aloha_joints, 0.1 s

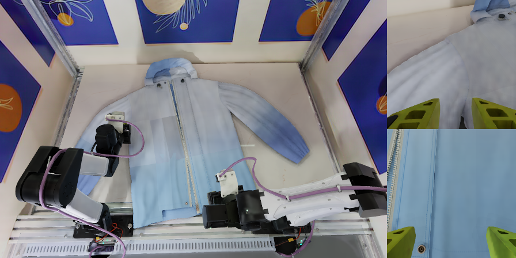R joints 93 68 39 -52 36 79, 90 -104 80, 57 15 -81, 21 -98 -3, 60. L joints -6 91 19 50 -6 4, 383 282 72, 92 0 -38, -4 -99 -10, 25. Camera -116 -7 857, 51 0 -86, -2 -100 -1
[-0.110, 1.595, 0.332, 0.875, -0.101, 0.078, 0.27, 1.628, 1.193, 0.675, -0.907, 0.628, 1.383, 0.64]

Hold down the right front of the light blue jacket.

[-0.110, 1.595, 0.332, 0.875, -0.101, 0.078, 0.26, 1.679, 1.249, 0.728, -1.001, 0.634, 1.489, 0.63]
